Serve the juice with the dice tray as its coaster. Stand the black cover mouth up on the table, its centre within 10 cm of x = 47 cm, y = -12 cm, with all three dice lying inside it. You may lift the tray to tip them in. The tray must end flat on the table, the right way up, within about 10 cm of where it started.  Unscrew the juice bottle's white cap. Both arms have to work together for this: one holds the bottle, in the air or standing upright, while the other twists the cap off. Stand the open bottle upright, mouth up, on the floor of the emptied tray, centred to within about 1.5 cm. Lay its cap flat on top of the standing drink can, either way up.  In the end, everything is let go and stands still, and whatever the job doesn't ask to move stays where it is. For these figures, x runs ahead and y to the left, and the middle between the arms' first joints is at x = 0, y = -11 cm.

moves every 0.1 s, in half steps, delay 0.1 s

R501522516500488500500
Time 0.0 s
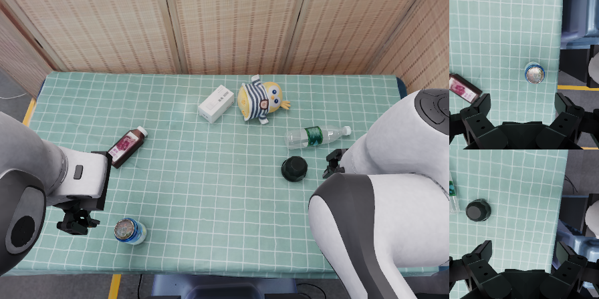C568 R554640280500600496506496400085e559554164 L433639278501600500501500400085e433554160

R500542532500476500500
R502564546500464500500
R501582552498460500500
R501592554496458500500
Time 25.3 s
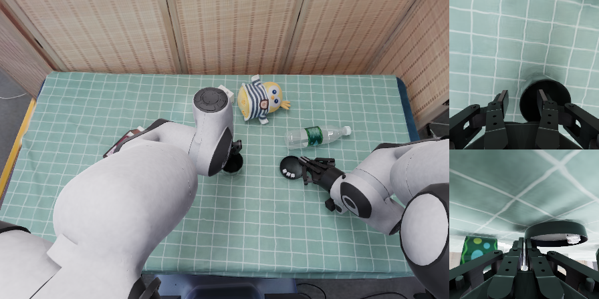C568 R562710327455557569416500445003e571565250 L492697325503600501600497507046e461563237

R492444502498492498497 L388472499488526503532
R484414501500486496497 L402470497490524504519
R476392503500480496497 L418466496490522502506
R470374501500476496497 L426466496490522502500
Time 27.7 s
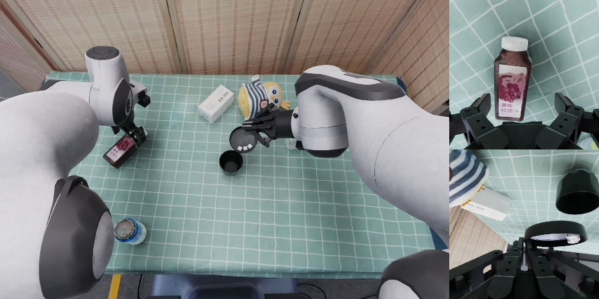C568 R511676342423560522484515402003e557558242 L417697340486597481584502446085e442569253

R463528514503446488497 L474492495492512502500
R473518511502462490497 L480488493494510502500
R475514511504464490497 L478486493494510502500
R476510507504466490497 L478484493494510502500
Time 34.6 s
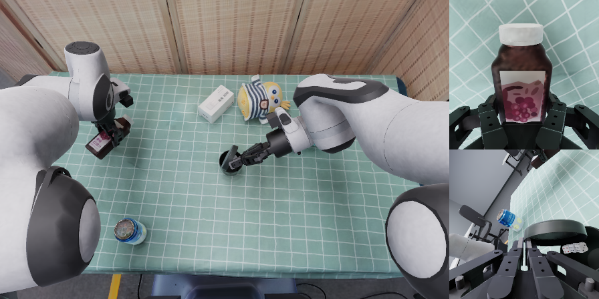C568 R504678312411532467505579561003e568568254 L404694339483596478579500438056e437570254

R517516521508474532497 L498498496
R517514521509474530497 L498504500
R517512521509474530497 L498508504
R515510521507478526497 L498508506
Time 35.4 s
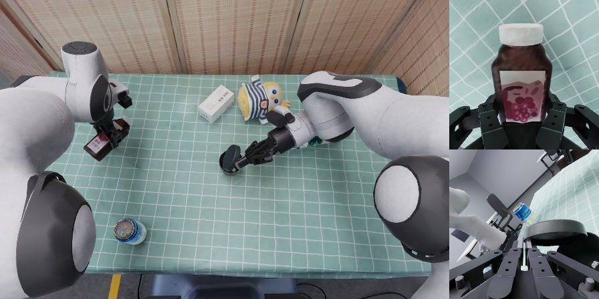C568 R508681313414516452478573564003e574582265 L404693337483596478579500438056e437568252

R505500512502496508497 L498506508
R503502512502498506497 L498506508
R504504510 L498504510
R502506504 L498504508
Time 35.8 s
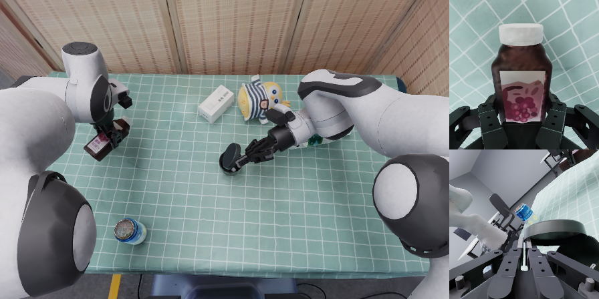C568 R508681314414514451475572565003e575584266 L404693337483596478579500438056e437568252

L500502508
L500500506
L500498504
R498496498
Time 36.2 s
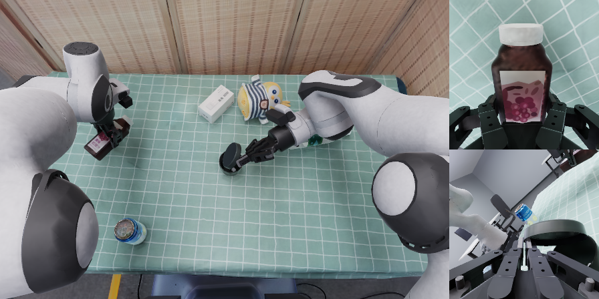C568 R509682315414513451474572564003e575586267 L404693338482596478578500438056e438569253

R500496498
R502496498
hold
hold
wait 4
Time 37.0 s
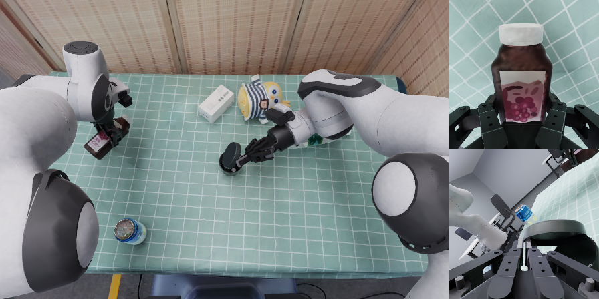C568 R508682315414513451474572565003e575585267 L404693339482596478578501438056e438569253

hold
R500502496
R500502496
R498502496
R498502496
hold
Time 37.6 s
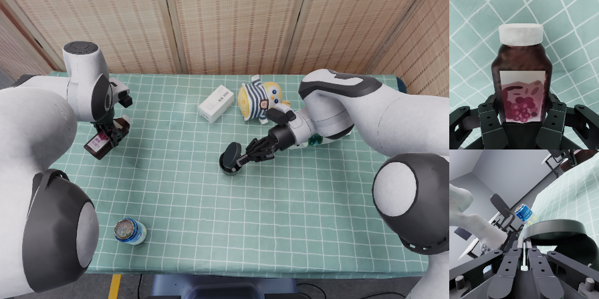C568 R509681315414514451474572565003e575585267 L404693338482596478578501438056e438569253

hold
hold
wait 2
R504484502486508495497
R510468502472514493497
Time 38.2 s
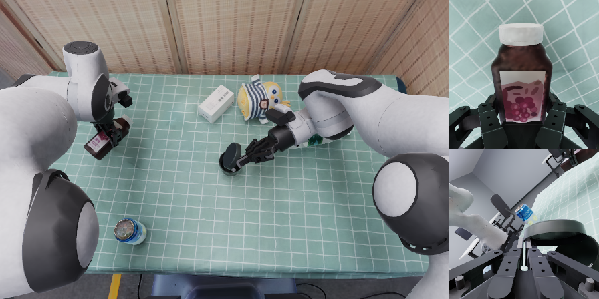C568 R509681314414513451474572564003e575585266 L404693338482596478578500438056e438569253

R516452503460522490497
R520440505456526490497
R522436503454528490497
R522434503452530490497
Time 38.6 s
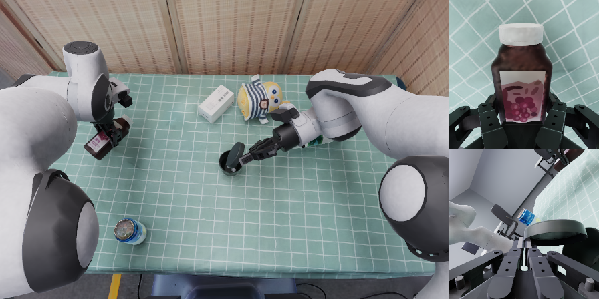C568 R511676314411511455484584552003e576581264 L404693338482596478578500438056e438569253

R518440503456528492497 L508470498506502490490
R514448501460526492497 L514440499513506481490
R510456500466522494497 L516420497517508475490
R516466501462524494497 L537414488522512469490
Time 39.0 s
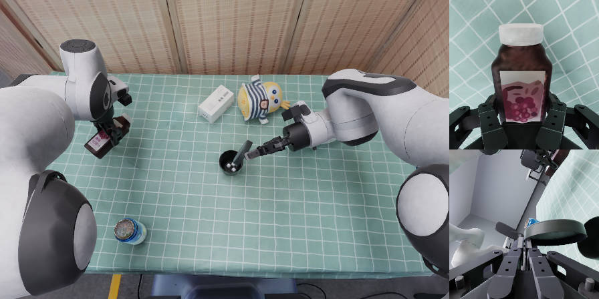C568 R514669315407509464496594534003e577575259 L405691339485597480578499438056e437567251

R524474503458526494497 L555420477524512467490
R534492506454528492497 L578434468526514465490
R544504508452530492497 L590446464526514467490
R548514508452530490497 L596454465526514469490
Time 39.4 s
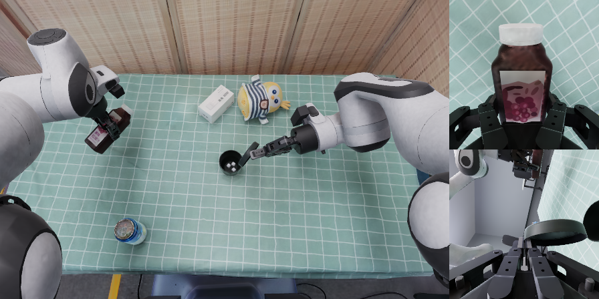C568 R518666314404508473504599514003e577571255 L412680339499599490576494435056e434560242

R548522510452532490497 L594456466526514469490
R545524512452532490497 L592458468528514469490
R543522512454530490497 L590460468527514471490
R543522512455530488497 L588464468527514471490
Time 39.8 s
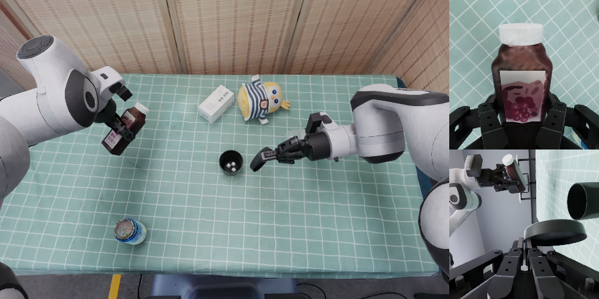C568 R526669314402509484511599489003e579569253 L427674335515599500571489430056e434554232

R545520512455530488497 L588468466527512471490
R545520512453530488497 L588474466527512471490
R548520510453530488497 L586480466527512473490
R548520510453530488497 L586484466527512475490
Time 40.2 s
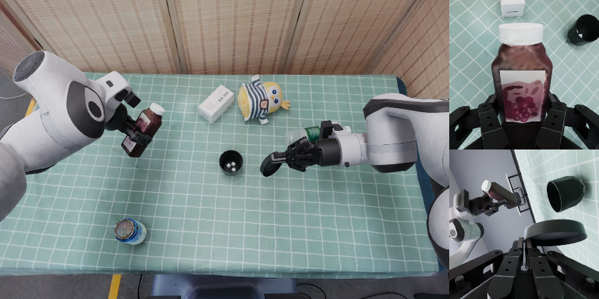C568 R533673315401513493515592464003e580568251 L441670332531595509565486425056e434551225

R548522510455530488497 L586488468527510475490
R545522512454530490497 L588490468527510477490
R545522512454532490497 L588490468527510477490
R545524512454532490497 L588492468527510477490
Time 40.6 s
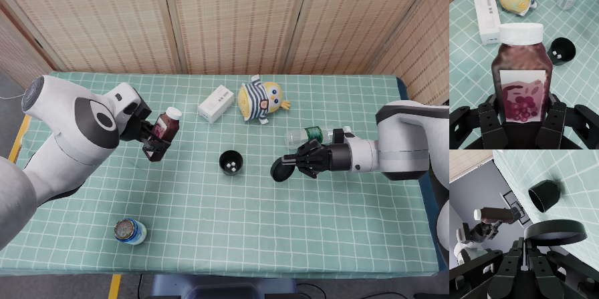C568 R541677315402520502515580442003e581567249 L456670328546587517559484421056e434549221

R543526512455530488497 L588490468527510477490
R540530510453530488497 L586492470527508479490
R533534512453530488497 L586492470527508479490
R523542511455530488497 L584494470527508479490
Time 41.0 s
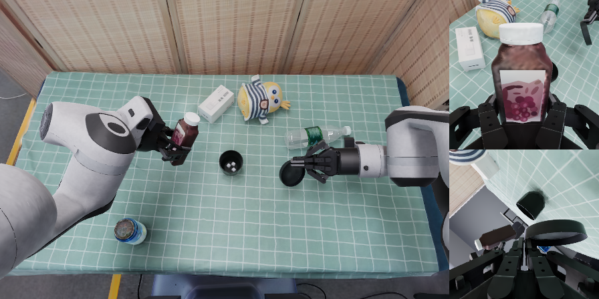C568 R548682315405529509511562423003e581565247 L471669325560576524552485416056e436549219

R515548511455530488497 L584494468525508479490
R508554510455528488497 L584498466525508479490
R504558510453528488497 L586500466523510477490
R504558510453528488497 L586506468523510477490
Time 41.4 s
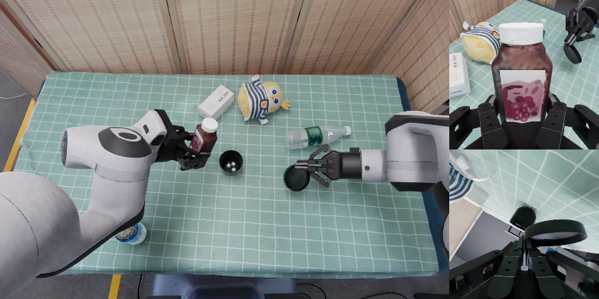C568 R552688315409538514503542409003e580565247 L485669322570564530548489413056e438549219

R503560512453528488497 L586514470523510477490
R505562512455528488497 L585524472523510477490
R505566512455528488497 L585532474521510477490
R505566512456526490497 L581538476519510479490
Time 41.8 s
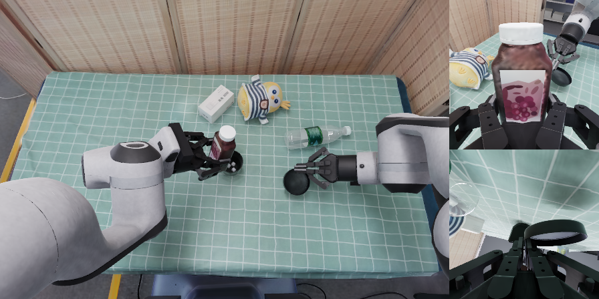C568 R554696315414548515493519402003e578565248 L498668318580549533542493410056e440550220

R503564512460524490497 L571540479517508483490
R503558512466520492497 L559536483515506487490
R501546512476514495497 L539530490510504492490
R499544514486510497497 L532524494508504494490
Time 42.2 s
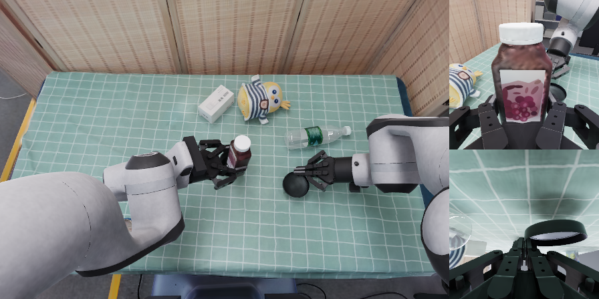C568 R555702315418556514484501401003e576566249 L509671314587538533537496407056e442552226

R499542516494506500497 L528520497508502494490
R499544518 L530518497508502494490
R497538518 L524518499506502496490
R497534520 L524520497504502496490
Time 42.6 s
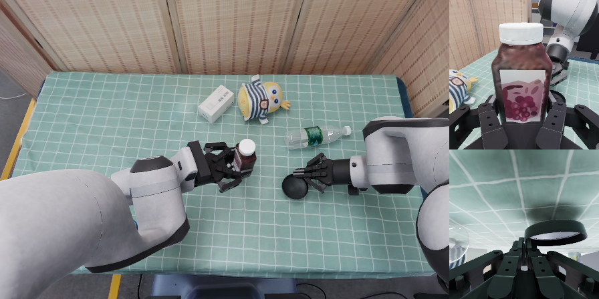C568 R555705314419557514481497402003e576567251 L513672313589533533536497407056e443553228

R497530524 L522520499504502496490
R499528526 L524520499506502496490
R499528526 L526522499506502498490
R499528526 L526524499506502498490
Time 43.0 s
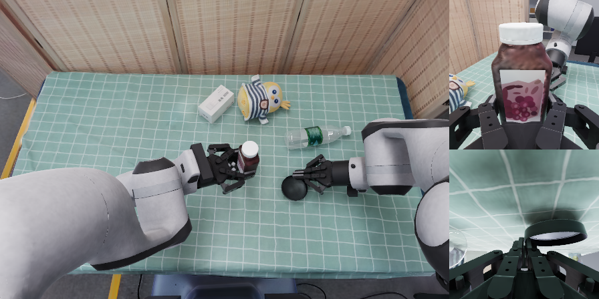C568 R555706313419557514481496402003e577568252 L515672312590529533535498406056e444554230

R499526526 L520522499
R497526524 L516520501
R497524524 L510518502
R497524524 L508516502
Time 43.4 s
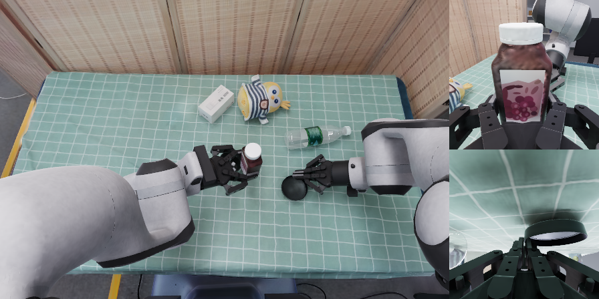C568 R555707314419557514480496402003e577568252 L517673312590528532534499406056e445555232

R497522522 L508514502
R499518516 L508514502
R500512508 L508514500
R502504502 L506512500
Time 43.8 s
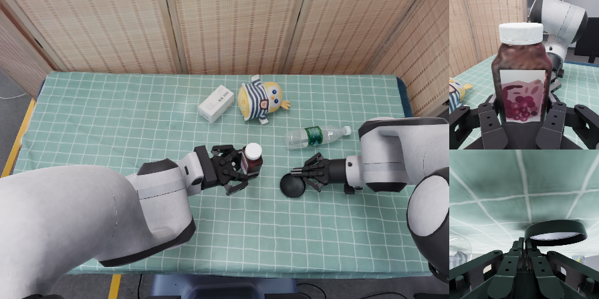C568 R554709316419557515480497402003e577570254 L517674312590528533534499406056e445555232

L504508500
L500504502
hold
hold
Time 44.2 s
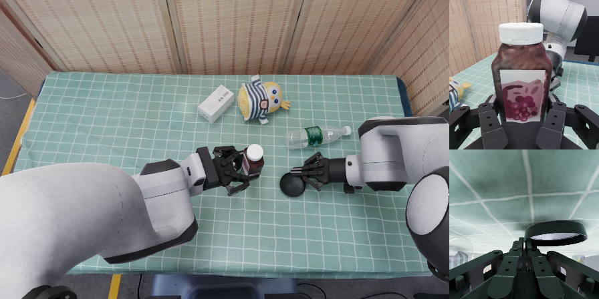C568 R554709317419556515480497402003e577571255 L518675312590528533534500406056e446556234

L498498500
hold
R502502496
hold
R502502496
R502502496
R502502496
R502500496498500500517
R502498496498500500517 L498496498
R502498496498500500517 L498496498
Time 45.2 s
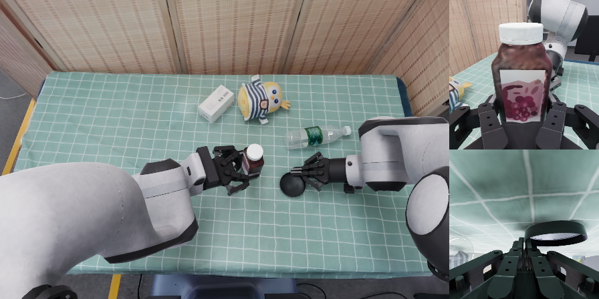C568 R555710317419557515480497402009e577571255 L518675313590528533534500406056e446556234

R496492498500500500506 L498496498
R494476500 L522510495
R494464500 L546524494
R494444500 L569538489
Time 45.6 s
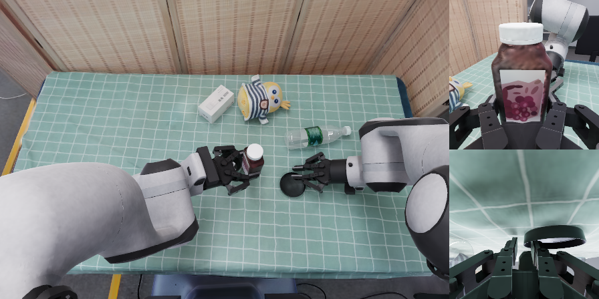C568 R555711317419557515480497402020e577571255 L519675313590528534535500406056e447556234

R494422500 L585552488
R504396494497498486538 L590562492
R513376487491498472538 L588566498
R509388480491498472537 L564556505
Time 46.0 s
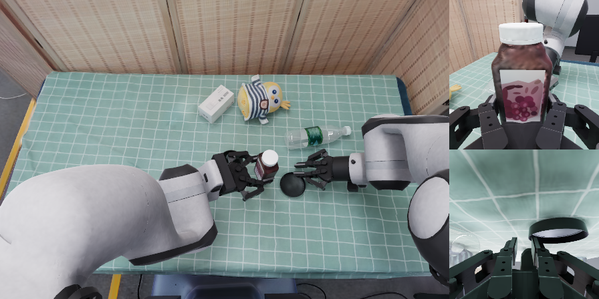C568 R557707318421559515480499402027e576568252 L529679310590528533535500406056e450558236

R509382474490498465525 L562554507
R512382467490498461512 L564550507
R510408464490500467500 L552540507
R514404467490500463500 L564540503
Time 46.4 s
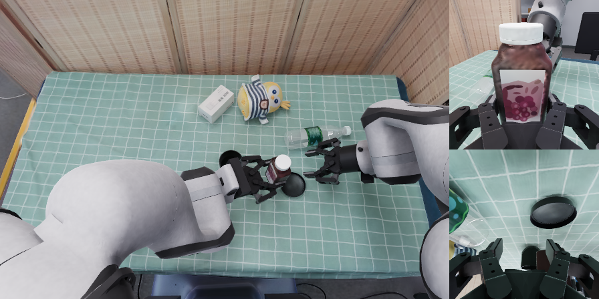C568 R561692318434575512481499402058e569557239 L539685309590528533535500406056e456563241

R518400463490500459500 L570542501
R514418467492500468500 L558538503
R512408467492502464500 L548534504
R514404463492502460500 L536530506
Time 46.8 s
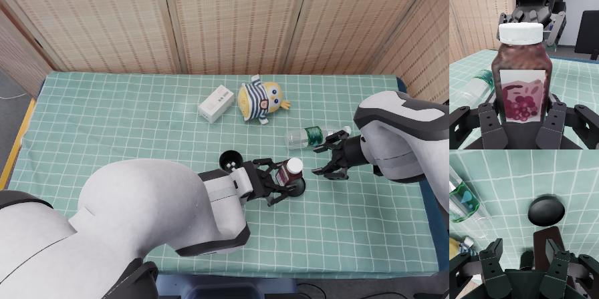C568 R564684317447584509482499402058e565552229 L546688308590528533534500406056e459566243

R504406458490502449500 L528526507
R488404457491502447500 L526522507
R462418454493502448500 L526520505
R448434453494504454500 L526520505
